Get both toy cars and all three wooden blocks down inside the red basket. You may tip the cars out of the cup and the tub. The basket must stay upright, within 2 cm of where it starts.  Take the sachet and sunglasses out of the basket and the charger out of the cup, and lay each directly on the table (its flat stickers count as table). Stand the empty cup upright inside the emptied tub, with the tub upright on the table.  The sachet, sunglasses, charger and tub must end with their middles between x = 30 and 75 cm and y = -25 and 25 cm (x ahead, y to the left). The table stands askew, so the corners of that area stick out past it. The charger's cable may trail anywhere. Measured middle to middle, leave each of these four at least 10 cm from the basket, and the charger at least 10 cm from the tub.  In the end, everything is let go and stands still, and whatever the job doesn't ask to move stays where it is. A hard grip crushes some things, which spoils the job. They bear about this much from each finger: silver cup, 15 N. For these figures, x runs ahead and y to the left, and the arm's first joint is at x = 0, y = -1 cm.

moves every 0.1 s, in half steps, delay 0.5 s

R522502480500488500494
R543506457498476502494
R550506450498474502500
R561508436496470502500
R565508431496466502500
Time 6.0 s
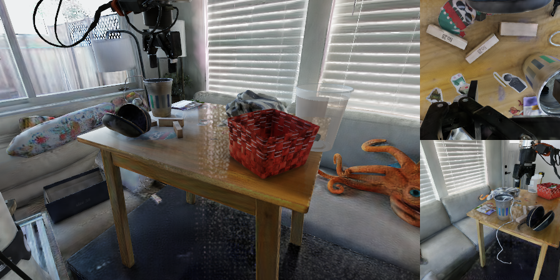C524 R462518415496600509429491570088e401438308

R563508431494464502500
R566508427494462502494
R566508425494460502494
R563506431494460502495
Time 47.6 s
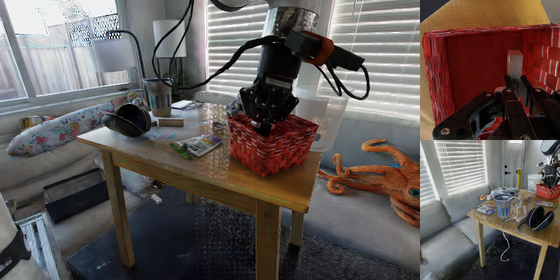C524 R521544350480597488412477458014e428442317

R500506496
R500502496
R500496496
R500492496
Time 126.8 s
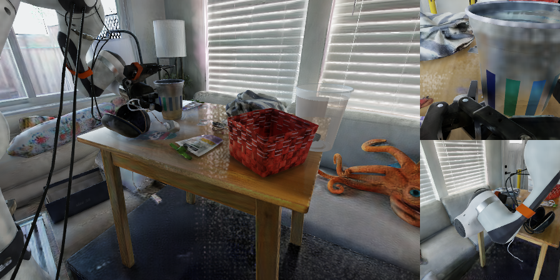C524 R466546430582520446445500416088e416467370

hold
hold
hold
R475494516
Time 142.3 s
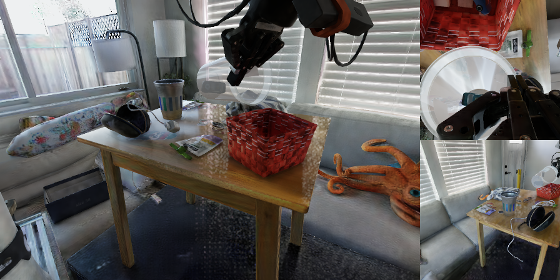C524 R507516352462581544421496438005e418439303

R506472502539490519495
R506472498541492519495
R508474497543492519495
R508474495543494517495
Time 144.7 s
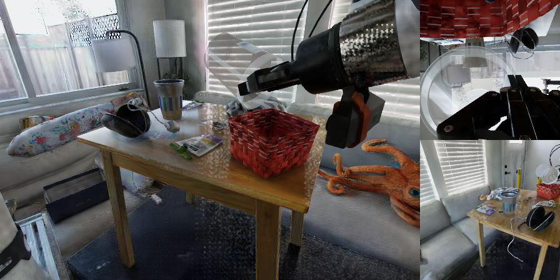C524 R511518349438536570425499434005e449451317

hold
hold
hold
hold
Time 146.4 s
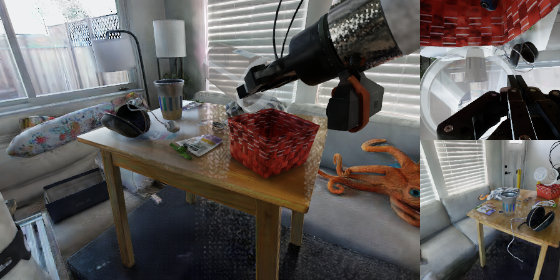C524 R510519351442551564425498434005e441447316

R459484533467500465495
R459488533465500465495
R459492533465500465495
R461496533465502463495
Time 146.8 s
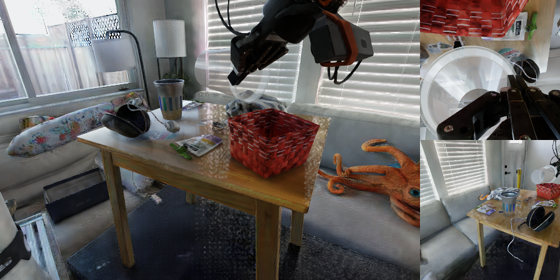C524 R507514355453572551425498434005e424440308

R463498533465502465495
R463500533463502465495
R465500533463502465495
R471500540463500465495
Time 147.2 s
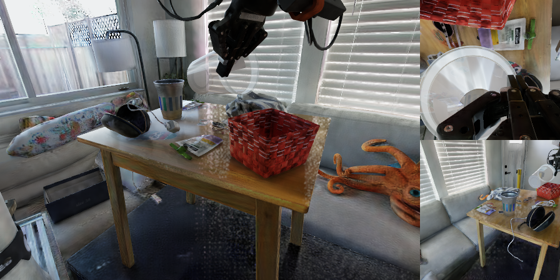C524 R502512360468588536425499434005e411439299

R477502544463500463495
R484502553463498463495
R489504559465496463495
R495504570465494465495
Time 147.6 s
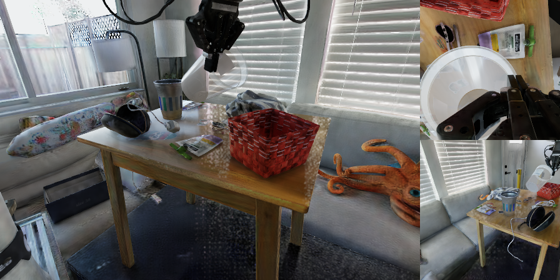C524 R496510366485597518425501433005e402439295

R500506576465494465495
R506508585463492465495
R511508591462492467495
R515508595462494467495
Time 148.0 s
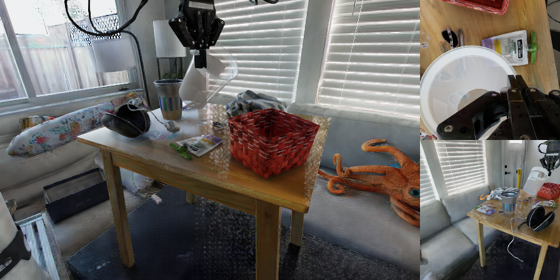C524 R491510373505600499427503432005e397439296

R517506598462494467495
R515504595460496469495
R513504595460496469495
R511520589464498473495
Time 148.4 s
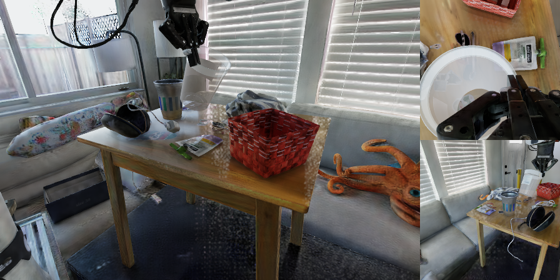C524 R488509384526595483431506428005e397439301

R510534579470500478495
R511540561475504484495
R513546541483506493495
R514544525488508499495
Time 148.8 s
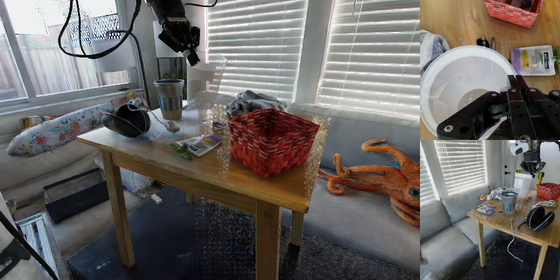C524 R488509397546584470437507422005e402438311

R515540513490508501495
R514534507492508501495
R510530505494506502495
R508522505494506502495
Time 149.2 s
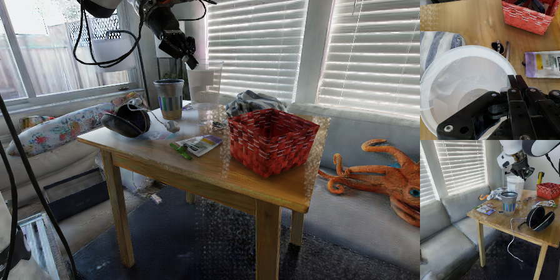C524 R487513408558572463441506419005e408439322

R508522505494506502495
R510524503496506502495
R510528503496506502495
R510530503496504502495
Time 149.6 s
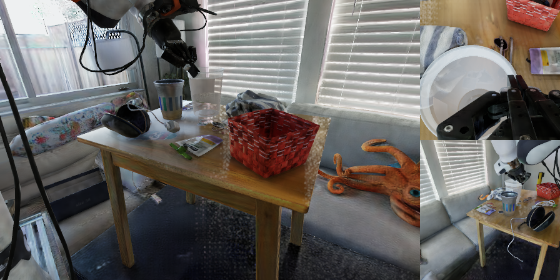C524 R487518410558571461441504420005e411440326

R510526503496504502495
R510522503496504502495
R510520501496504502519
R510516501496504502519
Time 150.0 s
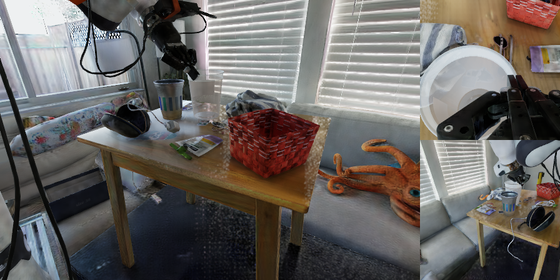C524 R487520410558571460440504420005e412440327

R510516501496502502518
R510516501496502502508
R510514501
R508510501
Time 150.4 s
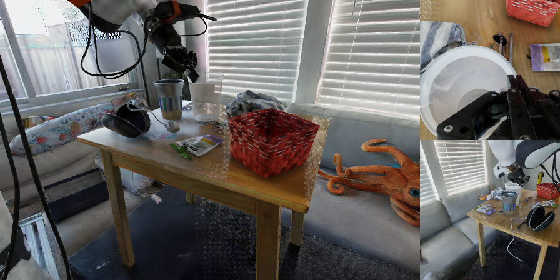C524 R487522410558571459440504420005e412441328

R508504501
R506498502
R502494500
R500494500
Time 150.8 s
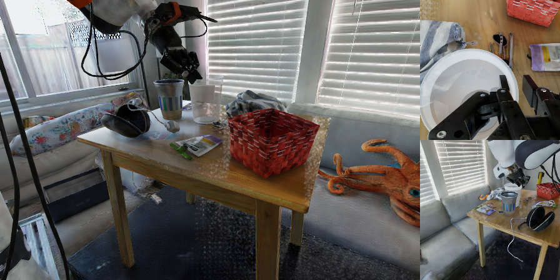C524 R487523410558571459440503420024e413441329

R498496498
R496498496
R496500498
R496500498
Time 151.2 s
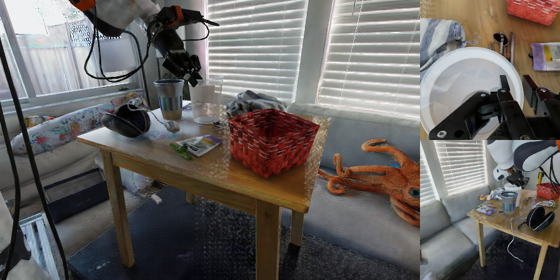C524 R489524411557571458439502421024e414441330

hold
hold
hold
hold
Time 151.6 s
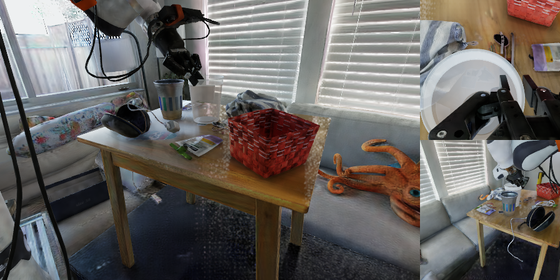C524 R489524411557571458439502421024e414441330

hold
R483482511
R468462522
R448460530513500513500
R433466533524498524500
R428476527533498535500
R432482521539496537500
R437486517543494537500
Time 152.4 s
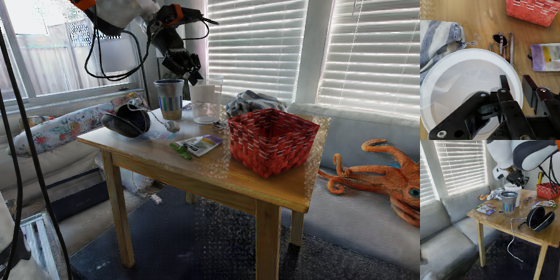C524 R488523411557570457439502421024e414441330

R441490512545494538500
R441496506545494538500
R439496505545494538500
R458498499534496525500
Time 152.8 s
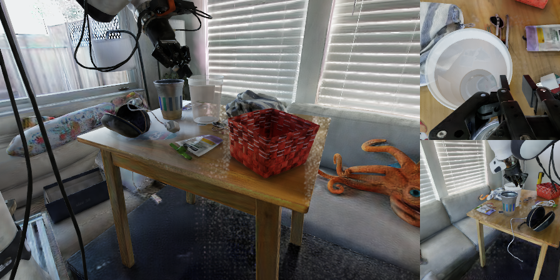C524 R478519416549580464438502421024e411441328

R462498499532496523500
R462500501531498520500
R462502505530498522500
R472500502525498516500
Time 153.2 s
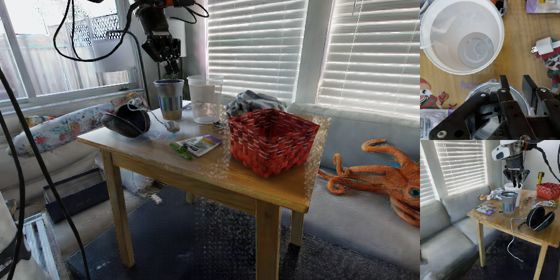C524 R468517420532593482439506421024e407439320

R478506500521498512500
R484510501517498509500
R484516501517498509500
R486518501515498509500
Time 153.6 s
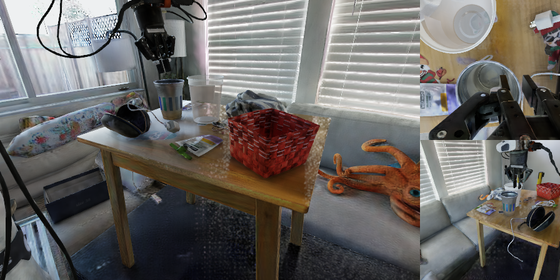C524 R462517421520598496439509421024e403438314

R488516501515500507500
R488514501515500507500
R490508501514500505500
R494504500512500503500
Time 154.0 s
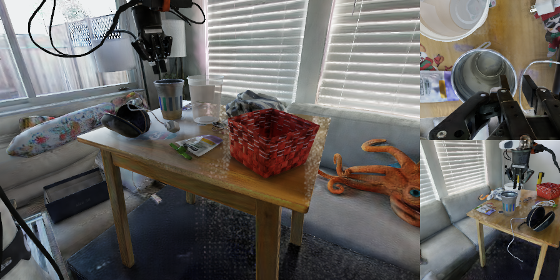C524 R459517422514599502439510421024e402438311

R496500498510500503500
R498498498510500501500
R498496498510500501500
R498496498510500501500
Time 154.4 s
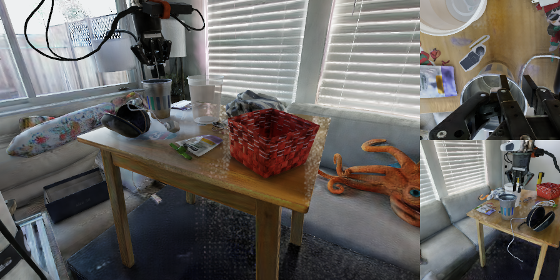C524 R457520423510599506439511421024e402438310

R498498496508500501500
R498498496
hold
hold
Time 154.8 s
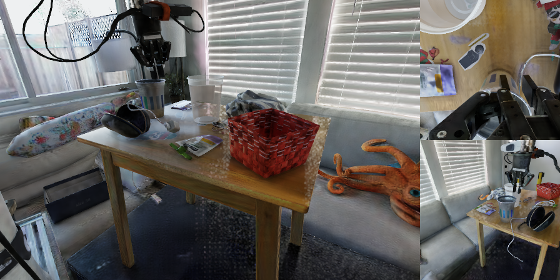C524 R457521423509599507439511421024e401438309

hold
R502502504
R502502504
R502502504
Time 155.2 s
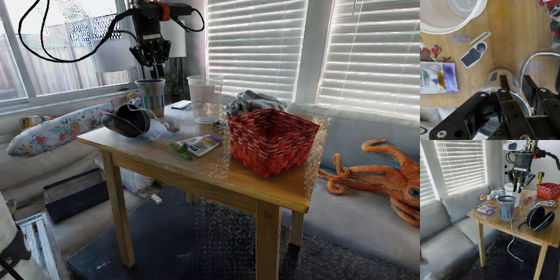C524 R457520422509599511439514422024e401438307

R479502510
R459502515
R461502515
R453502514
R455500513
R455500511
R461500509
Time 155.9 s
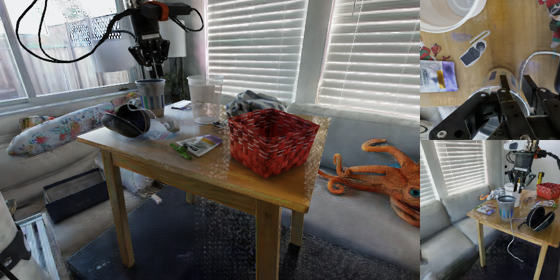C524 R455520422509599511440514422024e400438306

R467498506
R472498504
R476498502
R476498502
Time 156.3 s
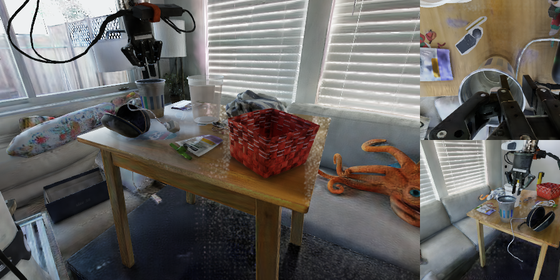C524 R449520425508599512441514421024e400438306

R476498500
R476498500
R478498500
R484498499
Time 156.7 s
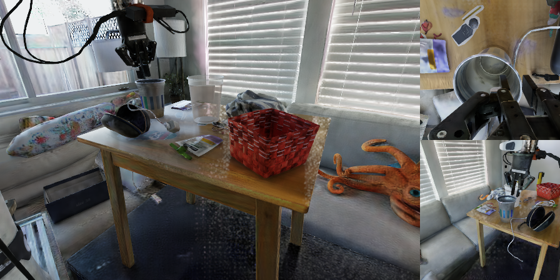C524 R445521426508599512441514420024e399438306

R488498497
R492496495
R494496496
R494496494
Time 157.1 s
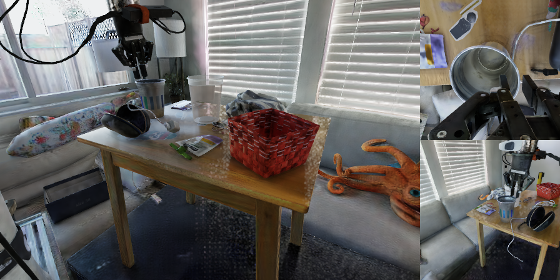C524 R442521427508599512441514421024e399438306

R498498494
R501500492
R503500492
R504500494
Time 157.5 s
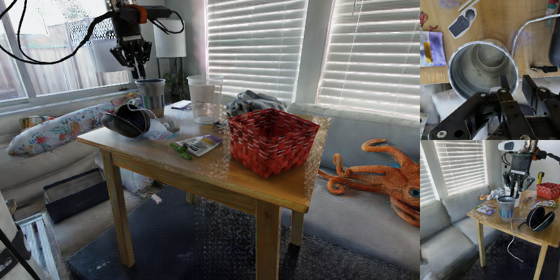C524 R441521428508599512440514421024e399438306

R504500496
hold
hold
hold
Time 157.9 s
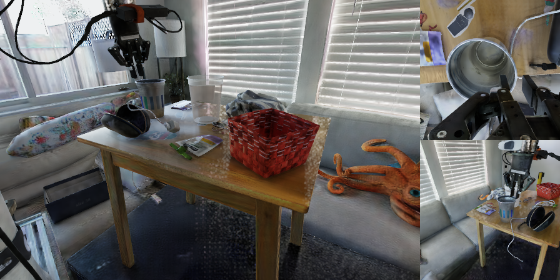C524 R440520428509599512439515422024e398438306

hold
R502514502
R502524504
R502532504
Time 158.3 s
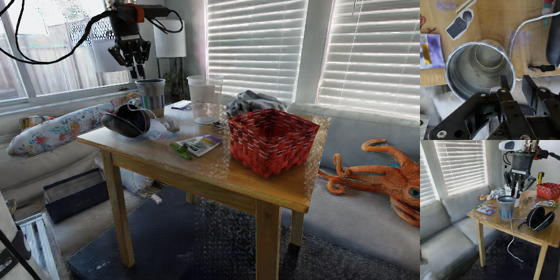C524 R440520427509599511439514422024e398438306

R504528506
R505528512
R507526515
R507528517
R507530519
R507530519
R507528519
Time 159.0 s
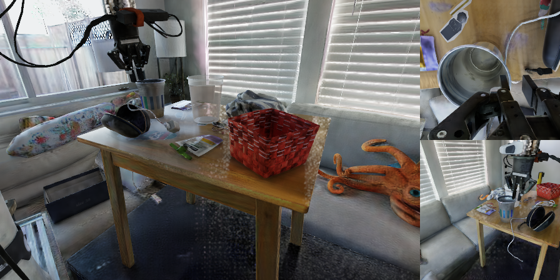C524 R440523425509599509439513422024e398438306

R507522519
R507514517
R507510517502500498483
R507508517504500498483
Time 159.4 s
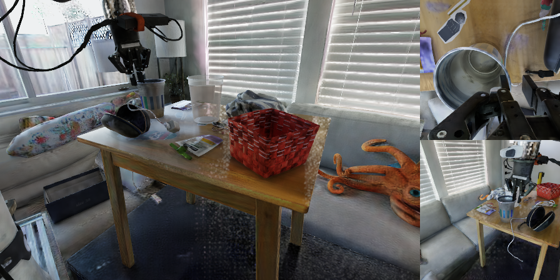C524 R440526425508599509439513422024e398438306

R507508517504500498487
R507508517
R505508512
R503508508
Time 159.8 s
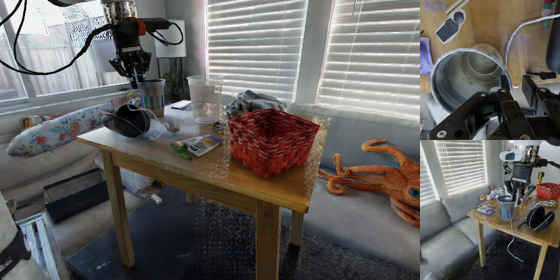C524 R440528426508599509439512422022e399438307

R504504504
hold
hold
hold
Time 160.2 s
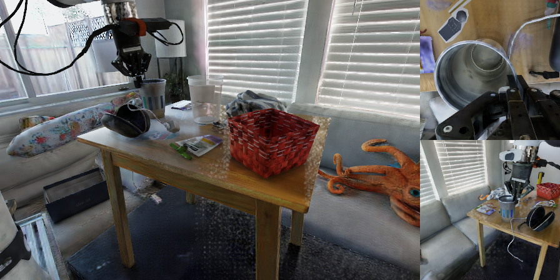C524 R440528427509599511439514422007e399438307

hold
hold
hold
hold
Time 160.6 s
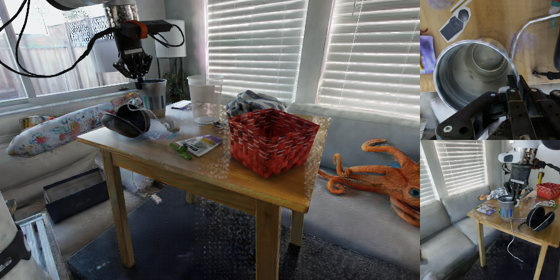C524 R441530428509599511439514422007e399438308

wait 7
R500500500504500496500
R500500500509500493500
R498502500515500489500
R496504496517500487500
R493506491517500485500
R493506489517500485500
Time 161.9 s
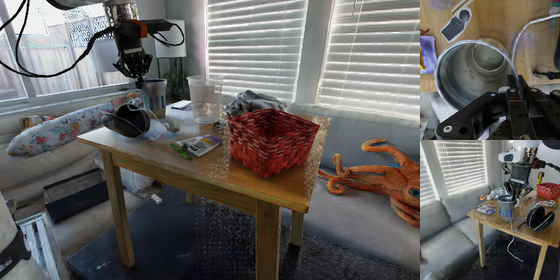C524 R441529428509599511439515422007e399438308

R493504489517500485500
R495504490519500485500
R497488490515500489500
R497474488509500491500
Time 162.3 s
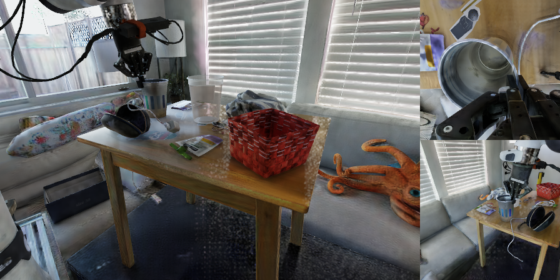C524 R442528429514597518440522423007e398438306

R497434490502500496500
R496402494498500500500
R496376494494500504500
R496360496491500507500
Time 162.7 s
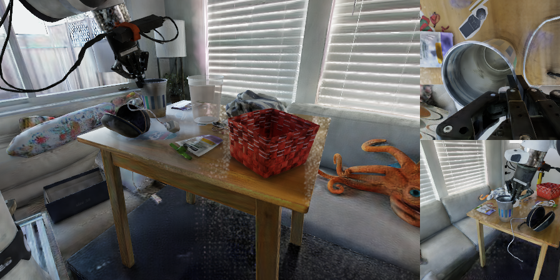C524 R441528429520594526442533426007e394439301

R498354498491498509500
R496356500489496511500
R510370497489494511500
R526384496489494513500
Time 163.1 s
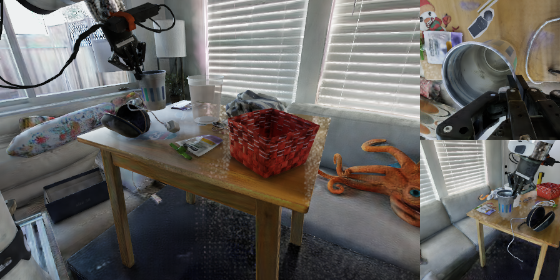C524 R441519428523593529443537427007e392440297

R553428494491494511500
R575468494493494512500
R571498495493494510500
R575514494495494510500
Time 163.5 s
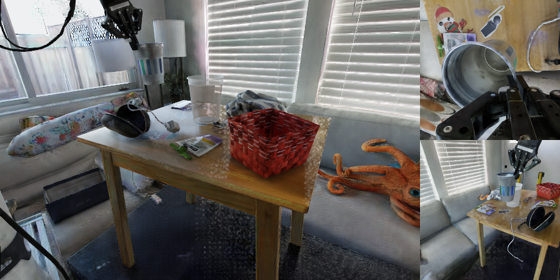C524 R442497427524594526441535427007e391440295

R577516490495494508500
R565512493497494508500
R571510491500494506500
R577510492500494504500
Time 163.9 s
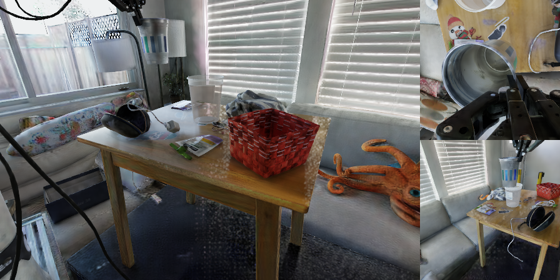C524 R449484424522594524440533427007e393440296

R566510497500492504500
R572510497502492504500
R570510499502494504500
R568508501502494504500
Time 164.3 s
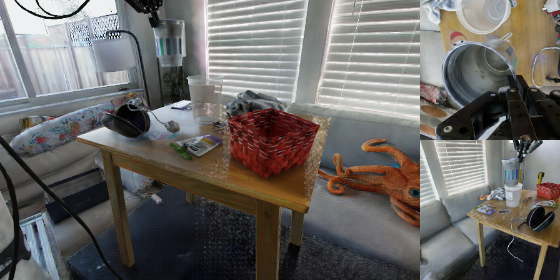C524 R461486420521595522440530426007e395439298

R554508504502494504500
R546506507502494504500
R537506511502494504500
R533506511502494502500
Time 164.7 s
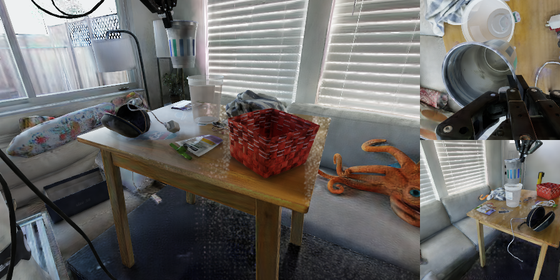C524 R471487417521595522440530426007e397439299

R531506510502494502500
R529506510502494504500
R527506510502494504500
R527506510502494504500
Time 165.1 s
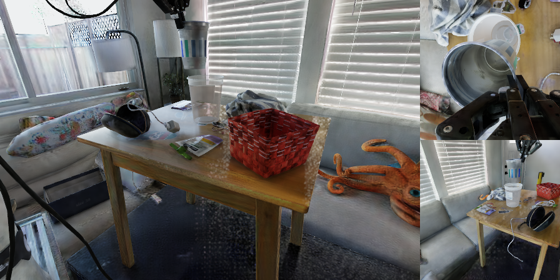C524 R479487415520595522440530426007e399439300

R527506512502494504500
R521506514502494504500
R517506515502494504500
R511506515502494504500
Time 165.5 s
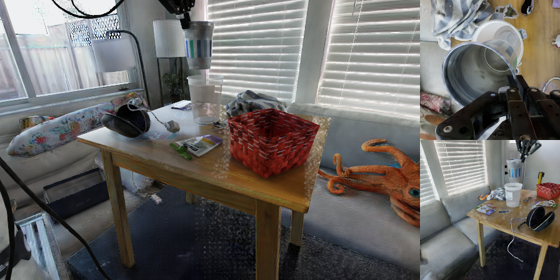C524 R482487414521595522440530426007e400438301

R509504517502494502500
R507504515502494502500
R507504515502494502500
R505504514502494504500
